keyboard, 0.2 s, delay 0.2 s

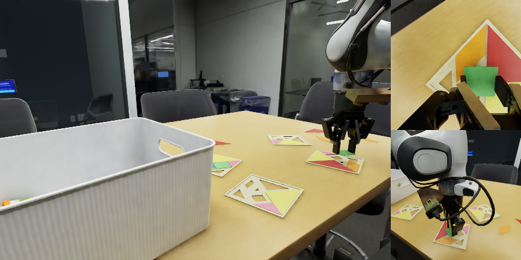R 423 232 625, 0 100 -4, -100 0 -4, 41. Camera 273, 0 26 97, 100 2 0

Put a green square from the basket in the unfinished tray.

> d1 f6 x41
